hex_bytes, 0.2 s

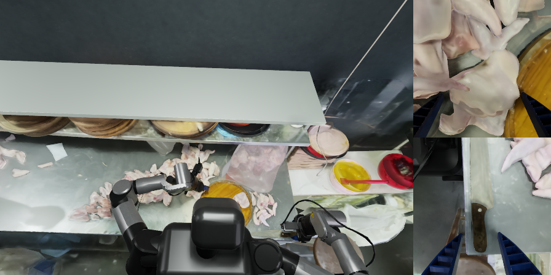R 461 1204 224, -18 98 1, 1 -1 100, 45. L -20 1242 467, 25 95 19, 93 -18 -33, 102. Camera 1280, 2 84 55, 100 -2 0

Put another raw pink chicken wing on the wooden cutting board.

8008008008008008008DA7FC80483D8147F97E1006
